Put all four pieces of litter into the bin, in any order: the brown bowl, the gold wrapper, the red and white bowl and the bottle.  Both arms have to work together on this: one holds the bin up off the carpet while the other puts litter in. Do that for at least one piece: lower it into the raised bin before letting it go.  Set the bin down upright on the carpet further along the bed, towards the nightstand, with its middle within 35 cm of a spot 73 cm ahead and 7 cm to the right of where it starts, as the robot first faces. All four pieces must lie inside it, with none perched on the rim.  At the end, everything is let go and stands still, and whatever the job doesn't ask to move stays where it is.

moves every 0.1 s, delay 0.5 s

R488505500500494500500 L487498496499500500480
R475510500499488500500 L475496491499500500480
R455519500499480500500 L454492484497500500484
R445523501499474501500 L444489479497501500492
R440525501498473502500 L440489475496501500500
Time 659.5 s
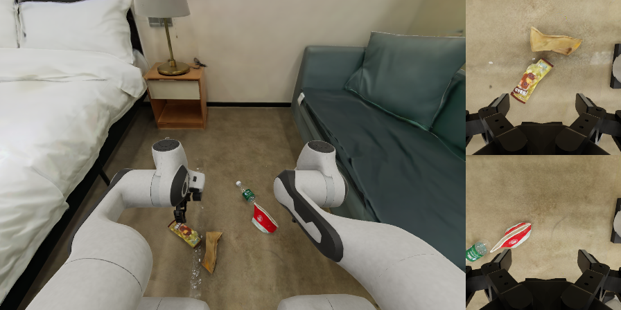C543 R561669348500600500502500400085e565583230 L458668346502600500500500400085e458583228

R442524501498474501500 L444489474496501500500
R443524502499474501500 L449491470496501501500
R441523501499473502500 L450491469496500501500
R441523501498473502500 L452491464496500500500
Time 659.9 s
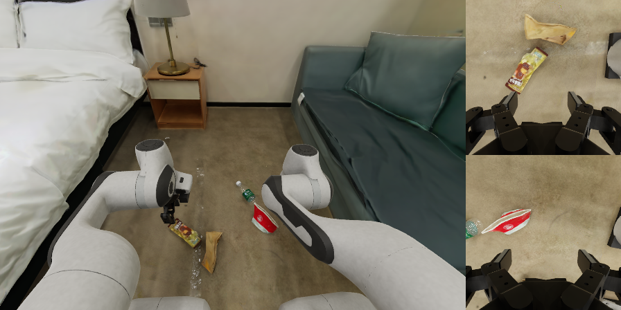C543 R548674347500600499526499403085e567582233 L445666342502600497500497400065e459584225

R442523503498473502500 L454491462496501500500
R441524502498473502500 L457491459497501500500
R441524501498473503500 L459492456496501500500
R447527501499477502500 L462492452496501500500
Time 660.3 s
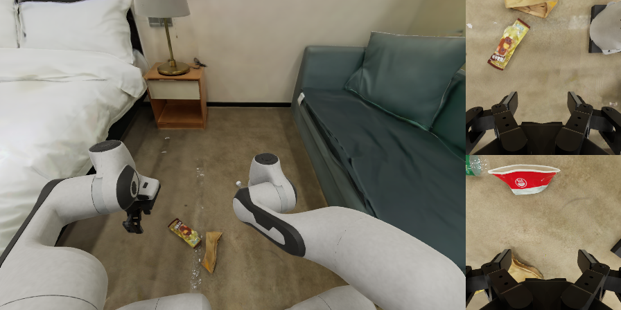C543 R523684346500600496563497422085e567578246 L422662330501600492499492400065e460586222

R454531502499480502500 L463493451496501501500
R471535501499486501500 L471494456497500501500
R483533501499492501500 L477495462497500500500
R494525501500497501500 L485497474
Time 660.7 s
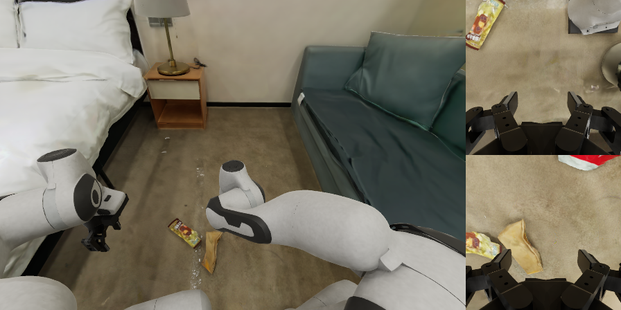C543 R499694346499600493589498455085e560576263 L403659313501599486499486401065e463589218

R496520500 L489497481
R499510499 L495499490
R500504500 L499499496
hold
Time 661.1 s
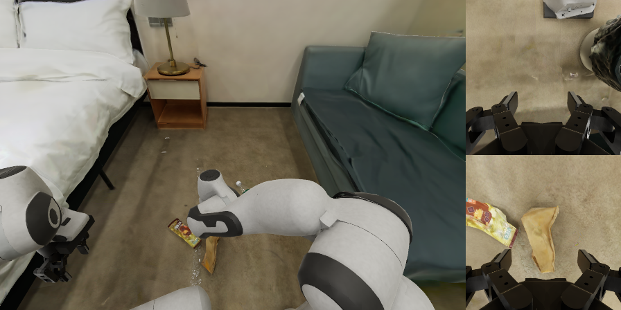C543 R482707345499600491598499479085e550578278 L390656293501598482499482402065e467592214

hold
hold
hold
R500503500 L500503490500497501500
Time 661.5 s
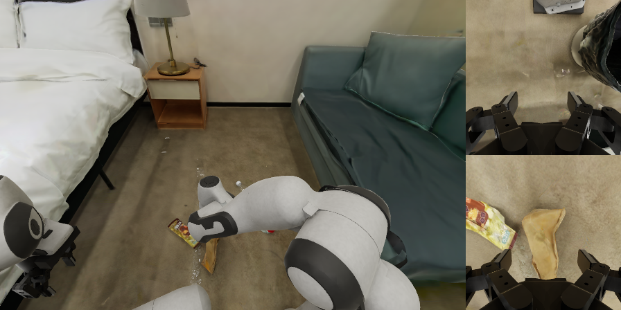C543 R481714345498600491598500481085e546579283 L386655286501598481498481402065e468593213

R500508499 L500507480500494501500
R499511499 L501512463503489501500
R499512499 L502515453504486502500
R498514499 L502516449504485502500
R499517499 L503517451504485502500
R499521499 L501517453503485501500
R499521499 L501516452503486501500
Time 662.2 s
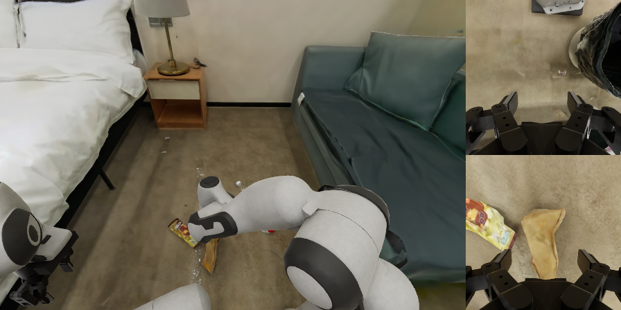C543 R481716345498600491598500481085e546580284 L386657281502598480505480402065e472596211

R499518499 L501518455503486501500
R498517499 L501519458503487501500
R498515499 L501525468503491501500
R499514499 L500528477502494501500
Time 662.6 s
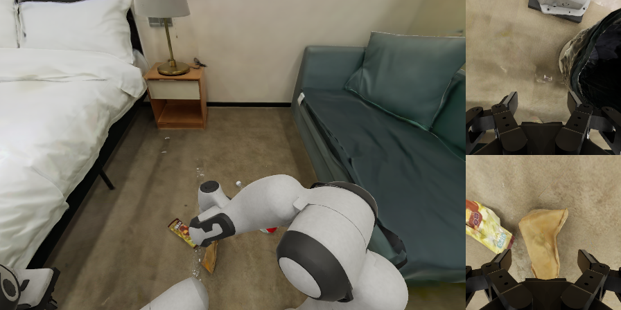C543 R481722344498600491598500481085e544581288 L388663260503599486528486405065e486605206

R499513500501499500500 L499534489501497501500
R500512500 L499537495
R499510500 L499533499
R500508500 L499527498
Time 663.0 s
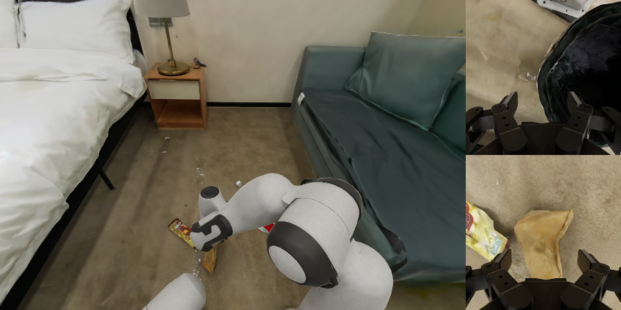C543 R481729344498600491598500481085e541584292 L388671242505599491547490412065e497612207

R499506500 L498517498
R499506500 L499513499
R499504501500500500460 L499507500500499500460
R500503501500500500460 L500503499500499500460e499505496
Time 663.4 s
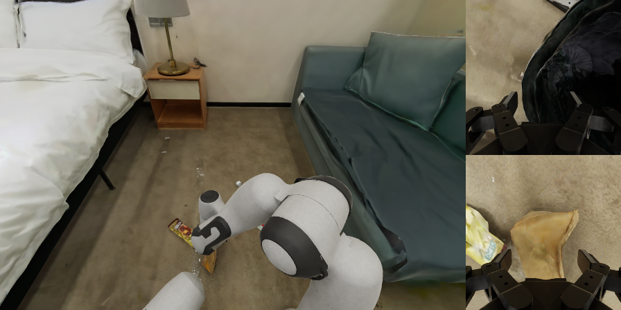C543 R481734343498600492598500482085e539586295 L389684237505600493550491414065e500614207

R500502501500500500460 L499501499500500500460e499506495
R500502500500500500460 L500501500500500500460
R499502500500500500460 L500501501500500500460
R499501501500500500460 L500500500500500500465
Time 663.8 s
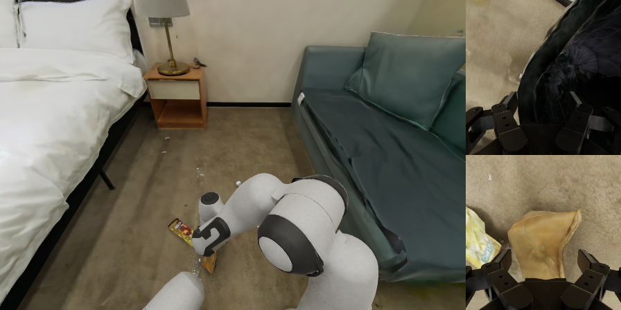C543 R480736343498600492598500482083e538587297 L388691237505600493551491414063e500614207

R500501501500500500460 L500500500500500500474
R500501500500500500460 L500500500500500500476
R500501500500500500460 L500500500500500500476
R500500500500500500460 L500500500500500500476
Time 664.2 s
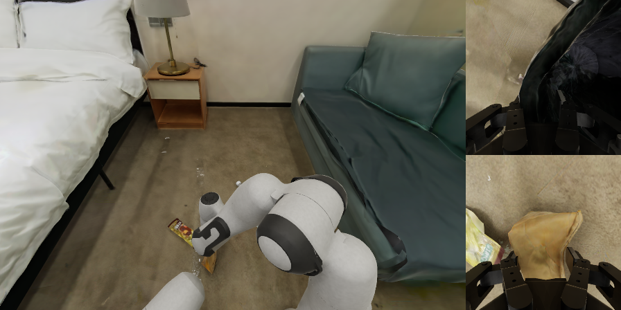C543 R481736343498600492598500481051e537587297 L388692237505600493551491414030e499615206

R500492500 L496499506
R500484501 L493497512
R500472502 L486493523
R500467502 L483490529
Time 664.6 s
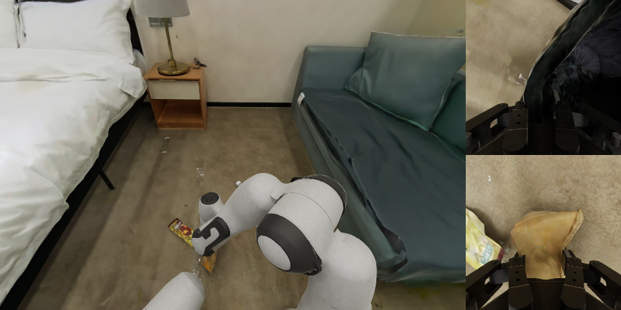C543 R480736343498600492598500481040e537587297 L388692237505600493551491414024e499615206

R501463504 L480486532
R501461506501500500490 L481484531
R500459510 L481480529
R500460511501500501490 L482477529
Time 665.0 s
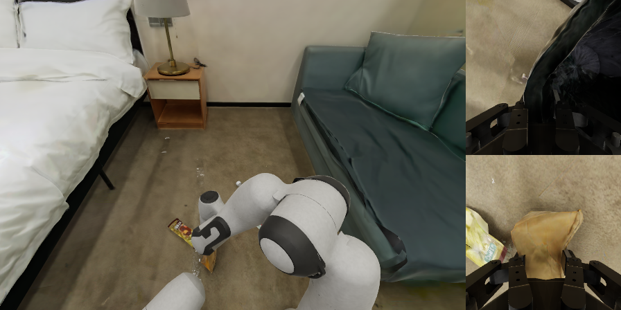C543 R480732344498600492598500481040e539585295 L387691240505600493551491414024e496613205

R500461515502500501490 L484474531
R501460517502500502490 L486472533
R501459517502500501490 L492476542
R500459518502500501490 L496480549
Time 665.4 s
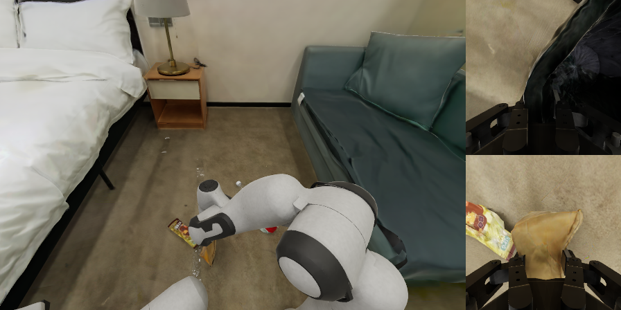C543 R480717347498600493598501481040e545581286 L379685252505600492551491414023e482606204

R500460518503500501490 L500483554500499500490
R500460518503500501490 L499482555
R501460518503500501490 L500482555500498499490
R500460519502499501490 L500483555
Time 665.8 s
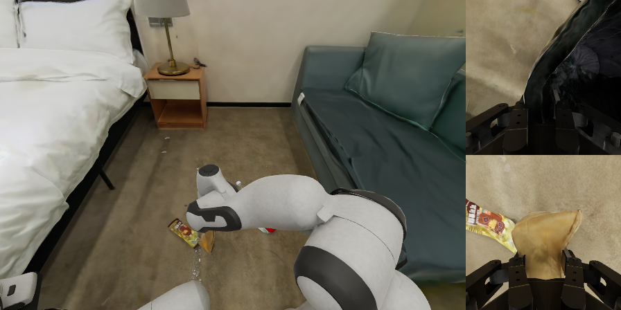C543 R479701353496600497598503481040e550578279 L372675265504600493551492414023e471599207

R500460519502499501490 L499484555500498500490
R500459519502500501490 L500485553500496500490
R501459518503500501490 L502488549500494500490
R500460518503500501490 L501490548500493500490
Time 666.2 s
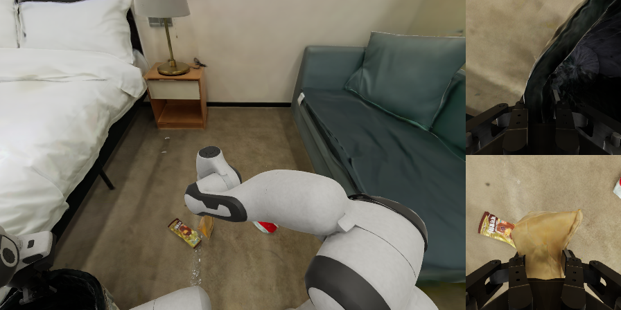C543 R479684362494600502598507481040e553577275 L372668288504600493552492415023e460591215

R500460518502500501490 L502492547500490500490
R500460519502500501490 L504494545500488499490
R500460520502500501490 L505496543500487499490
R499461519503500501490 L505498542501485500490
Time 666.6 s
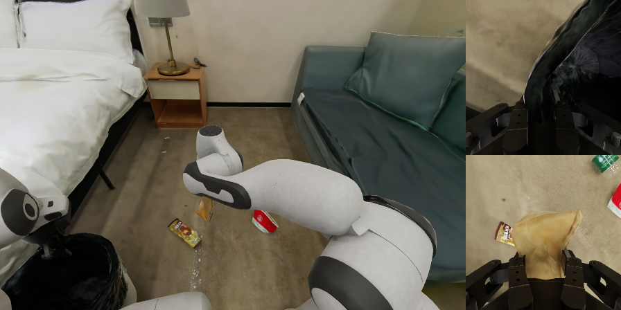C543 R478667371492599506598509482040e554577274 L372662310505600493556492418023e451584228

R499462520503499501490 L505499540500484500490
R499462521503499501490 L505499541500484500490
R499466523502500501490 L506499542500485499490
R499467524502500501490 L507498541501485499490
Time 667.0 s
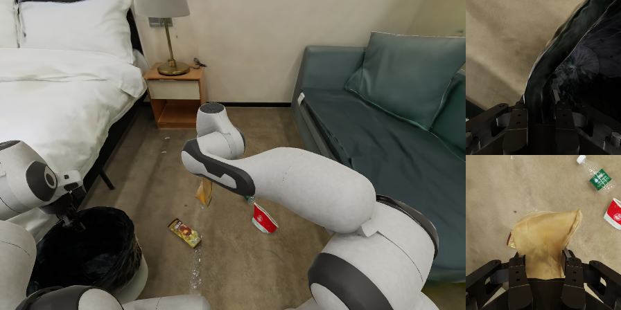C543 R478650379489599510597512481040e554577275 L373660329506600494568492427023e447579243

R498472528503500501490 L511499536500484499490
R499474531503500501490 L516498534500484500490
R498482530502499501490 L524499531500484500490
R498485527502499501490 L528499528500484500490
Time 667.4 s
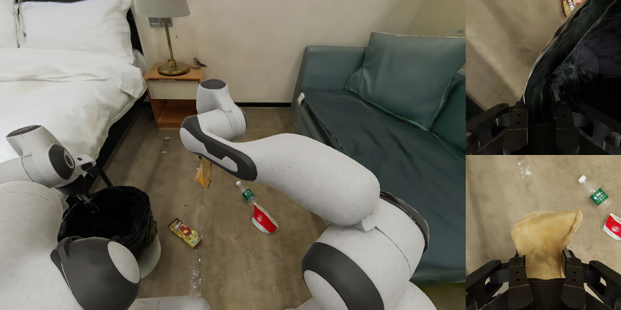C543 R477635388487598516597515482040e553577279 L375660346507600495584492446023e446577257

R499489522502500501490 L535499522500484500490
R500490519502500501490 L539500519501483500490
R500493515 L546500516501483500490
R499495513501500500490 L547499514501483500490
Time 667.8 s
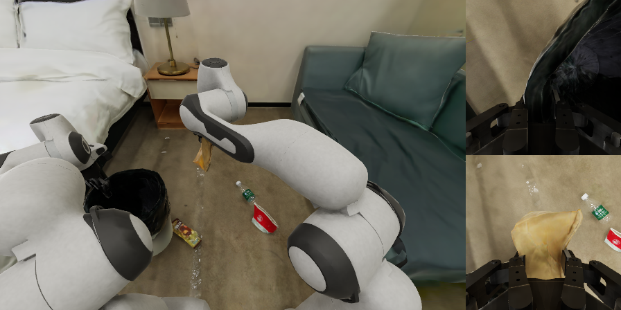C543 R477624400485597520597518483040e550580287 L380660361508600497594492467023e446576268

R499497506 L548499514501483500490
R500498501 L548499515501483500490
R501498498 L548500513501483500490
R501498498 L547500514501483500490
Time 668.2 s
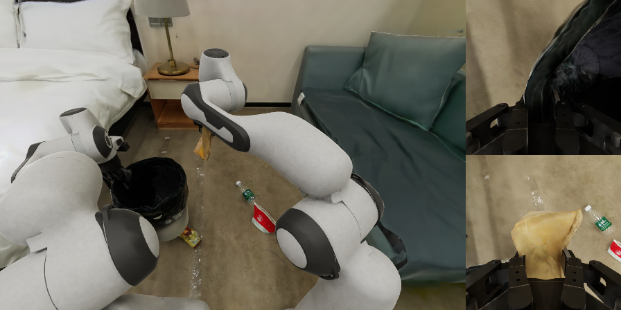C543 R476620410484596523597520483040e547583294 L395660371508600499599492492023e448576268

R501498498 L548500515501483500490
R501498498 L548500514500484499490
R500499498 L541499513501486499490
L533499511501488499490
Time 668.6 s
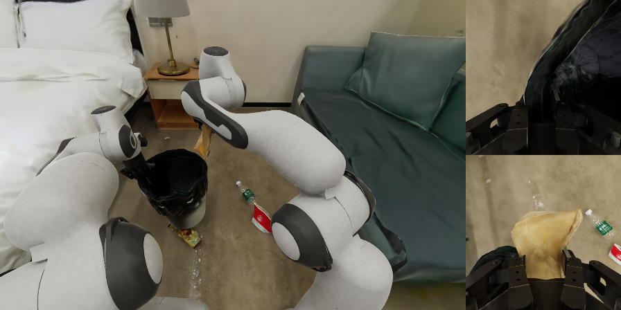C543 R476619413484596524597520483040e546584297 L415660376507600501598493517023e450576265

L521500508501491499490
L517500506500494499490
L508499504
L503499503
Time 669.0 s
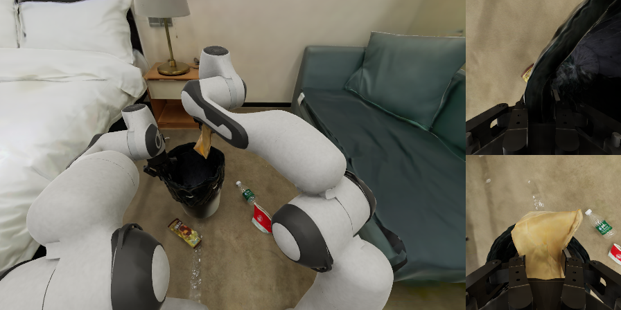C543 R476619413484596524597520483040e546584297 L434660382507600503591493541023e452576264

L500499502
hold
L501499502
L501499502
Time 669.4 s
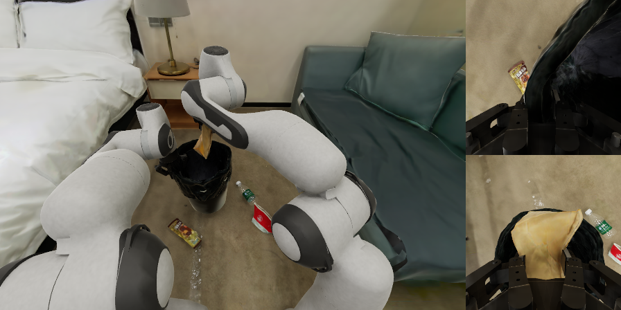C543 R476619412484596524597520483040e546584296 L443660385507600504586492551023e454576265

hold
hold
hold
hold
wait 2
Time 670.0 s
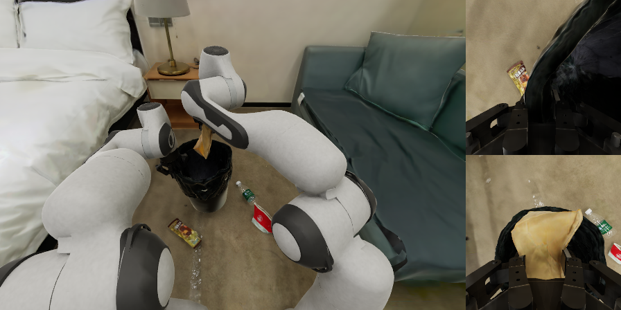C543 R476619412484596524597520484040e546584296 L443660385507600504585492551023e454576265

R500509501500500497490
R499518501499500494490
R496534501498501492490
R494543501499501493490
R495548500500500496490
R495547498
R496546497
R496546496
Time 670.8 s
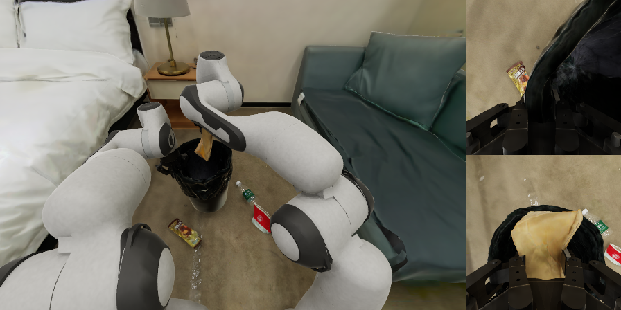C543 R476624412489597523597515483040e545584297 L443660385507600504585492551023e454576265

R495548497
R495548498
R494547499
R494546498
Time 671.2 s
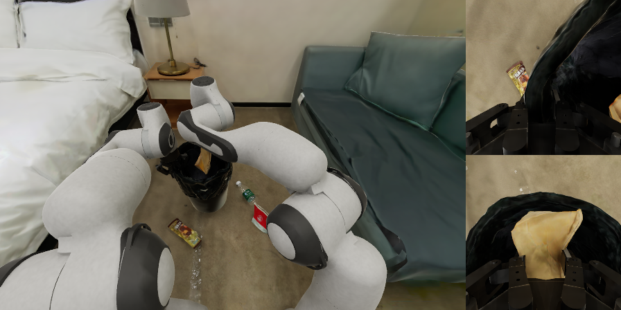C543 R473644412494597522598510483040e544585298 L443660385507600504585492551023e454576265

R495541498
R496537499
R497530500
R496527500
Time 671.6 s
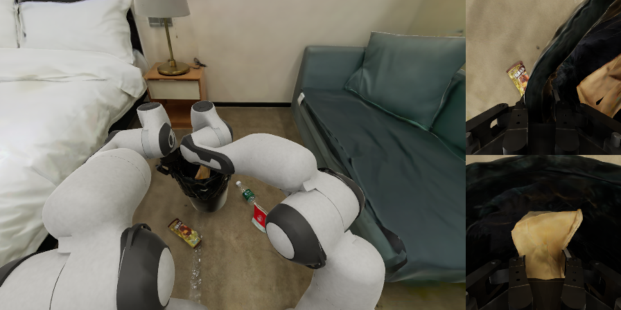C543 R471665410494597522598510483040e543586299 L443660385507600504585492551023e454576265

R496521500
R498517501
R499510501
R499507501
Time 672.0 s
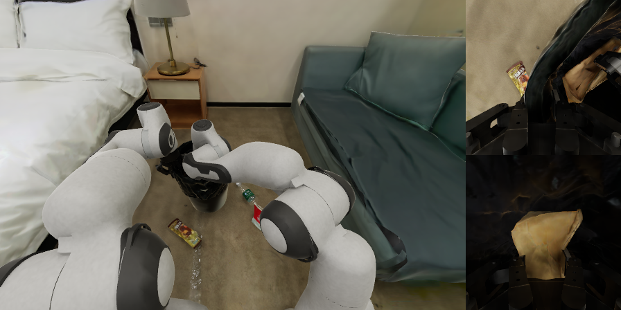C543 R470682408494597522598510483040e541588302 L443660385507600504585492551023e454576265

R499503501500500500530
R500502502500500500530
R500501502500500500530
R499501501500500500523
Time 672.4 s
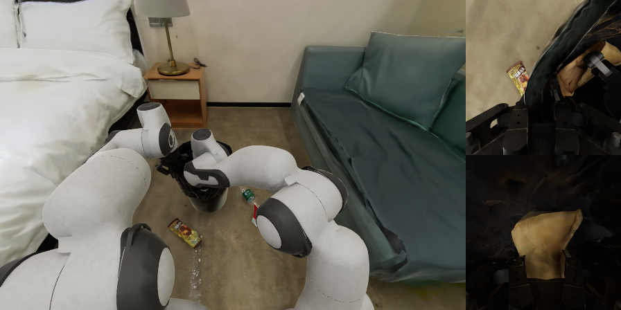C543 R469690408494597522598510483040e540590305 L443660385507600504585492551023e454576265

R499502501500500500515
R499501501500500500506
hold
hold
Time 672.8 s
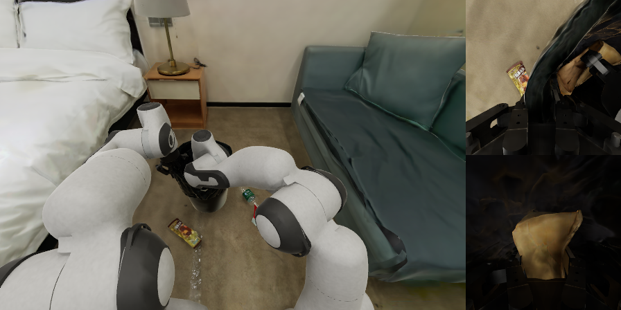C543 R469691408494597522598510483051e539590305 L443660385507600504585492551023e454576265

hold
hold
hold
hold
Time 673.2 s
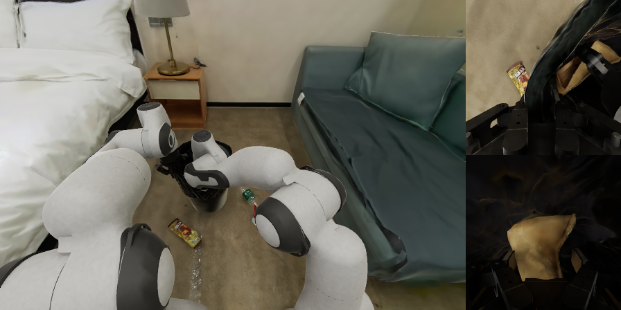C543 R468692408493597522598511483070e539591305 L443660385507600504585492551023e454576265

R502491501 L500506500
R504483502 L500511499
R507464504 L500521500
R509454504 L500526500
R509444504 L500528501
R509442503 L500527500
R515447502500497500515 L500526500
R522454501501495499515 L500527500
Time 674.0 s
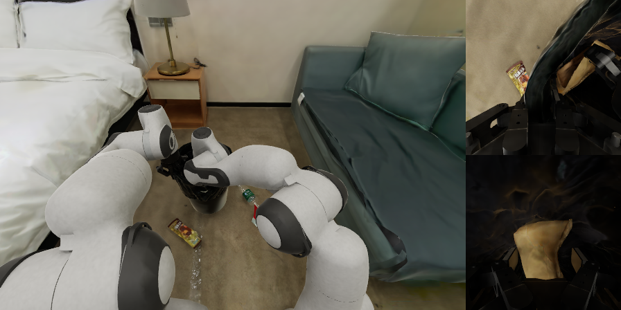C543 R469687409493597522598511483070e540590304 L443663385507600504585492551023e454576266

R540475497501489499512 L500527501
R551489493502484498500 L500528500
R558506491502482499500 L499529499
R555513491503482499500 L499521500
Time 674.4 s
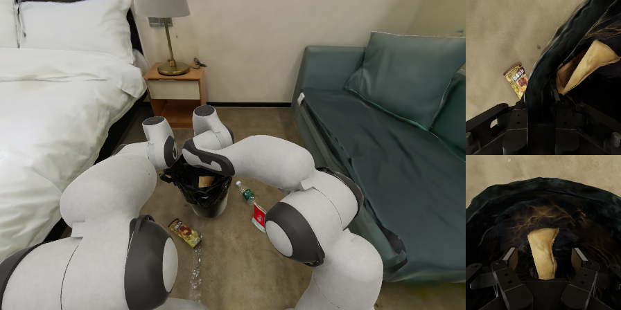C543 R473663411493597522598511483071e544586299 L443674385507600504585492551023e454576269

R547524491503484499500 L499512499
R544531491504486499500 L500510499
R538541491503487499500 L500506499500500500532
R535547492503489499500 L500503500500500500532
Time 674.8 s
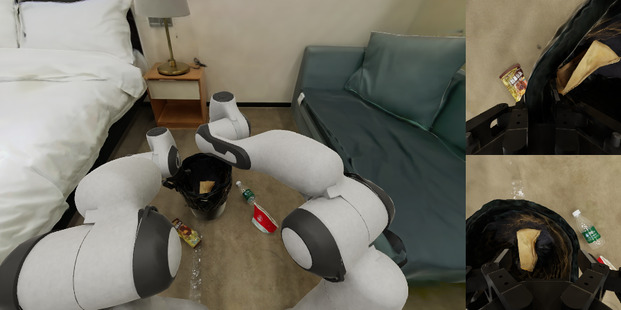C543 R490653410492597523600508502085e551581291 L444685385507600504585492551023e454576273

R533552494503490499500 L500502499500501500531
R532554494503490499500 L500502499500501501523
R531554494502490500500 L500491499500500501515
R531553495503490500500 L500480499500500501507
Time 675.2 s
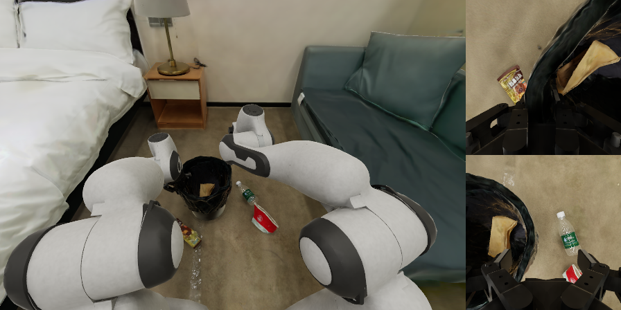C543 R511664407488596524596506526085e556578283 L443690385507600504585491551023e455577276

R527553496503491499500 L500462497
R523555497503492499500 L499453496
R512548501502495500500 L495454489499503501500
R506541504501497500500 L491459483499505501500
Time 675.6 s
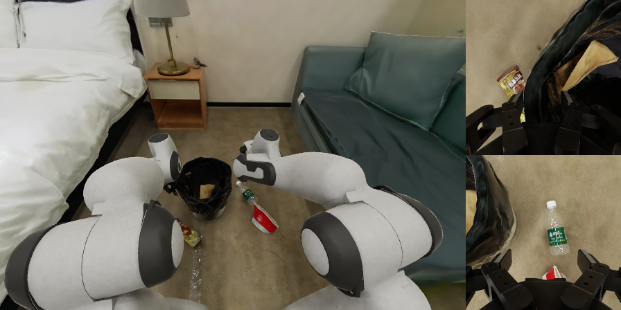C543 R525686404486596525591503541085e558578286 L443690386507600505586491551051e455576275

R500527505 L484468470499508502500
R498519504 L480471462499511503500
R500508502 L477474454499512503500
L475475453499513503500
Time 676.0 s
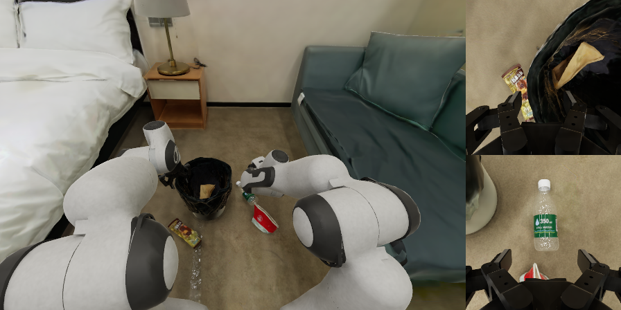C543 R536709403484595526586501552085e557582295 L443674385507600505586491550055e454576268

L474477452499514503500
L475477452499514503500
L479480459499511503500
L482484465499509502500
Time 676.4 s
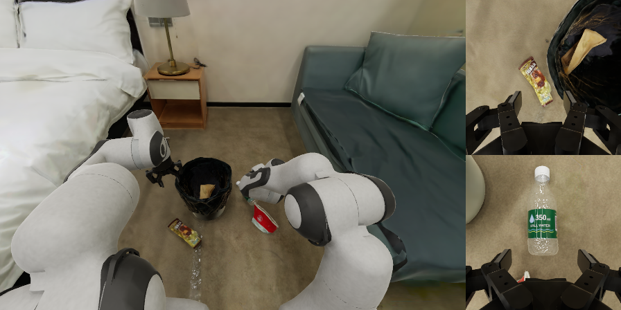C543 R536720404484595525585500553085e557586305 L437659373505600503592494538055e453576254

L488491477498507502500
L491494483499505501500
L495497492
L497500496
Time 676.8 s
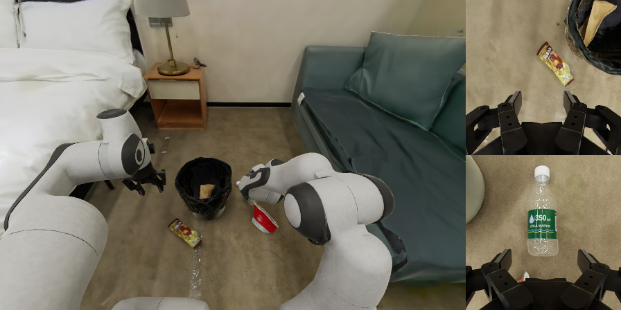C543 R536720404484595526585500553085e557587305 L427648353502600502598498519055e452580236

L499502499
L500502500
hold
hold
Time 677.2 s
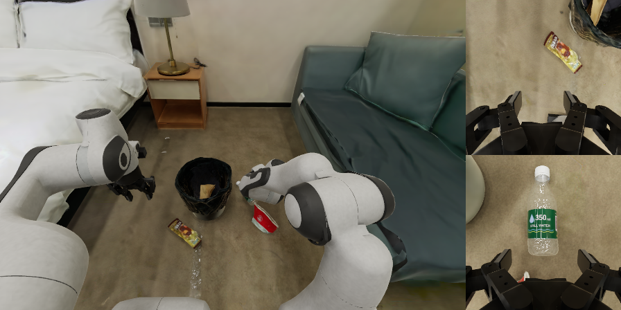C543 R536720404484595526585500553085e557587305 L422644344500600501599500511055e452583228

hold
hold
hold
hold
